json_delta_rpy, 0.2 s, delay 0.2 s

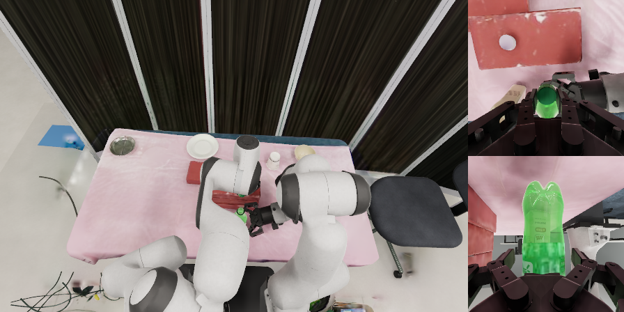R 252 -30 102, -22 92 -34, -97 -23 0, 85. L 327 -31 254, -1 0 -100, -3 -100 0, 28. Camera -157 -11 1204, 57 2 -82, 8 -100 3

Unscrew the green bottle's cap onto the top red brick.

{"right": {"position": {"x": 0.9, "y": -5.9, "z": 2.1}}, "left": {"position": {"x": 15.1, "y": 0.5, "z": -8.6}, "grip": 0.00}}
